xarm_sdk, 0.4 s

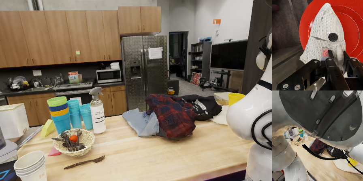R 219 -516 163, -9 -40 -91, 19 89 -41, 19. Camera -210 433 418, 94 -23 -25, -25 -96 -7
arm.set_servo_cartesian([219.3, -515.7, 163.4, -155.8, -0.3, 168.0])
arm.set_gripper_position(182)

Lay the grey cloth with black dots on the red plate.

arm.set_servo_cartesian([225.8, -525.1, 162.5, -155.0, -0.2, 168.4])
arm.set_gripper_position(0)
